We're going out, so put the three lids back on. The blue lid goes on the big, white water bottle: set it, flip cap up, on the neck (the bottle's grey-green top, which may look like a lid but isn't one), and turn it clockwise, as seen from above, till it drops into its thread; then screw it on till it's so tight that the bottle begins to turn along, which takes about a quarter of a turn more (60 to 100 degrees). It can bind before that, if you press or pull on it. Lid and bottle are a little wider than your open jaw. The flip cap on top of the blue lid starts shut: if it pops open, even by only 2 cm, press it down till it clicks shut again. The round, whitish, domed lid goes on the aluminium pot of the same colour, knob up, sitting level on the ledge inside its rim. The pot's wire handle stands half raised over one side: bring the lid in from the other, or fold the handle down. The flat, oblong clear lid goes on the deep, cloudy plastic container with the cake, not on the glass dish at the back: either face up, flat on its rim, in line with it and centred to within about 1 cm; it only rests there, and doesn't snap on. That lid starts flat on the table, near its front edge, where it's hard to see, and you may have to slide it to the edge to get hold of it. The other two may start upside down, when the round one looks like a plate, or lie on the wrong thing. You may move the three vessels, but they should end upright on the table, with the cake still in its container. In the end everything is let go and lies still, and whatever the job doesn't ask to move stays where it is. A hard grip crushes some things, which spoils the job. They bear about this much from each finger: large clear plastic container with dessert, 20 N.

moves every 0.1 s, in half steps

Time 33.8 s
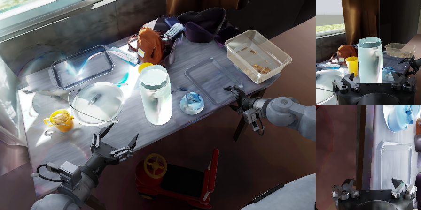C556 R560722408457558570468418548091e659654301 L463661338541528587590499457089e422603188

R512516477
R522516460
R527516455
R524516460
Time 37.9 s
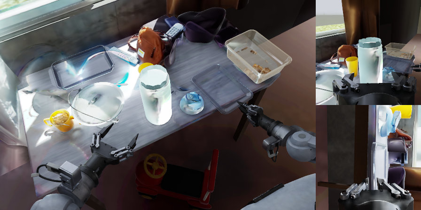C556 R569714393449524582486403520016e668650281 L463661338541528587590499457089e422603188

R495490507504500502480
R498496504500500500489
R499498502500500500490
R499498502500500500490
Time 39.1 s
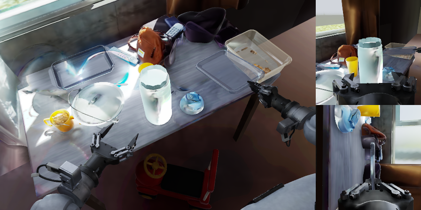C556 R573682396448516584491401513007e676632282 L463661338541528587590499457089e422603188

R541432536503500499494e512468483
R547450543
R540464537504502502494
R548476541502504501494
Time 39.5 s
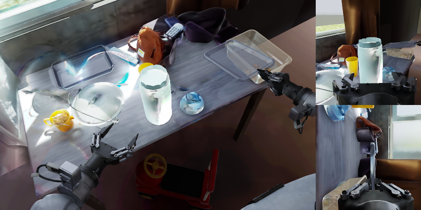C556 R583674404449517584491401514007e678627279 L463661338541528587590499457089e422603188

R552482545
R561482551503504499494
R538486532
R535486531
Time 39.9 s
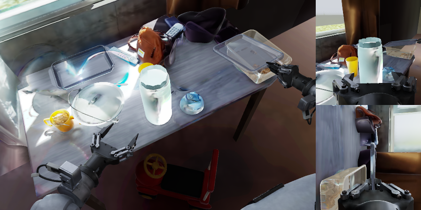C556 R592673411450518585490402515007e678627279 L463661338541528587590499457089e422603188

R544486539502502501494
R560486553
R535484535
R532484532
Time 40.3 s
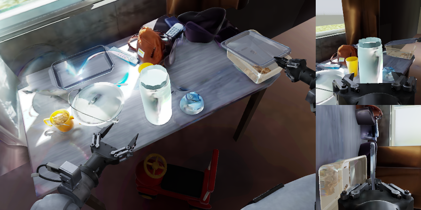C556 R601673418452519585490402516007e679626280 L463661338541528587590499457089e422603188

R530484531503502499494
R535484535
R525484528
R521486522
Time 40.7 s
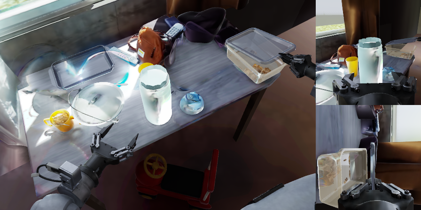C556 R608674423453520586489402517007e678625282 L463661338541528587590499457089e422603188

R511484516
R502490510
R499496508
R499502506
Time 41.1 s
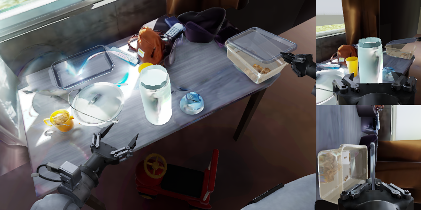C556 R609675425453519586489402516007e678625283 L463661338541528587590499457089e422603188

R498502505
R498500505
R498500505
R498494505
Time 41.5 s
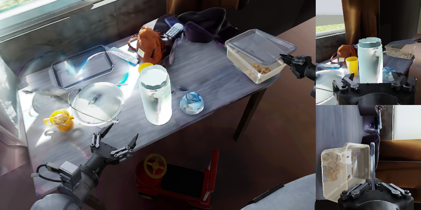C556 R610678425453520586489402516007e678625284 L463661338541528587590499457089e422603188

R496488505
R494484504
R494484504
R494484504
R494484504
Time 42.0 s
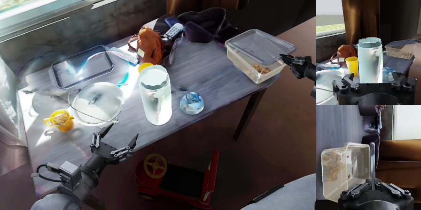C556 R610677425453519586489402516007e678625285 L463661338541528587590499457089e422603188

R495488502
R497492501
R497496501
hold
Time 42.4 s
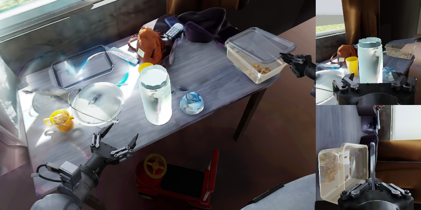C556 R609676426453518586490402515007e678625285 L463661338541528587590499457089e422603188

hold
hold
hold
R503506503
R504510506499502502494
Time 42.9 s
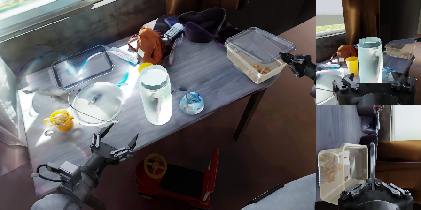C556 R609676426453518586490402515007e678625285 L463661338541528587590499457089e422603188

R505512509
R504514506
R505516504
R504512502
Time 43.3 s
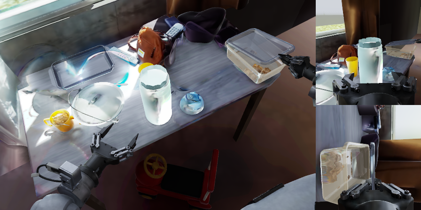C556 R610679427453518586491402515007e678625287 L463661338541528587590499457089e422603188

R504504502
hold
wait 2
R503500503
R504500506
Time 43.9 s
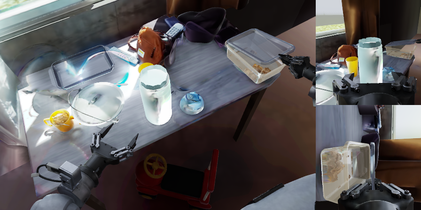C556 R610679427453518587491402515007e678625287 L463661338541528587590499457089e422603188

R503498503500500500514
R500496500
R497494501498500499509
R498496499
